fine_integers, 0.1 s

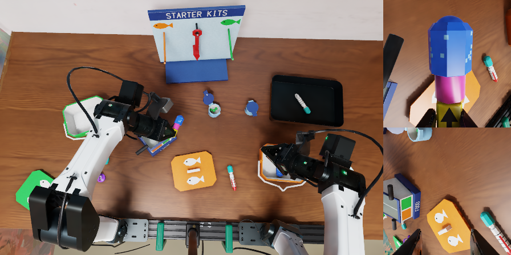R 252 -221 161, 40 60 -70, -42 -56 -71, 31. L 310 81 146, -3 -65 -76, -33 -71 62, 15. Camera 145 6 874, 25 1 -97, 3 -100 0
25179,-22107,16086,-22436,7336,-2669,3129,30996,8091,14596,24013,-4201,1153,1492

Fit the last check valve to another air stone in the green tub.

24530,-27064,14415,-24221,7335,-2338,3034,32150,12277,15588,24565,-4217,1890,0
